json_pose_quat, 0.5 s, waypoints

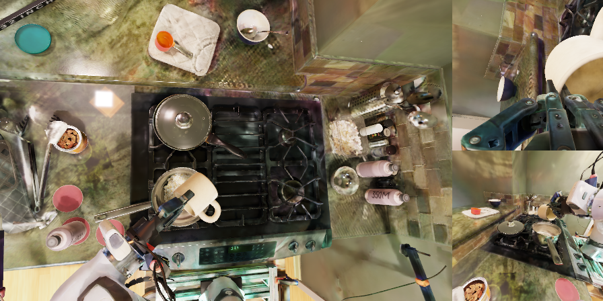R 412 166 284, 63 -75 -20, -35 -5 -93, 8. Camera 444 216 929, 13 -23 -96, -1 -97 23
{"arm": {"position": [0.412, 0.166, 0.284], "rotation": [0.123, -0.374, 0.676, -0.622], "gripper": 0.008}}

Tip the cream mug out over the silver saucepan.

{"arm": {"position": [0.419, 0.176, 0.292], "rotation": [0.064, -0.312, 0.586, -0.745], "gripper": 0.000}}
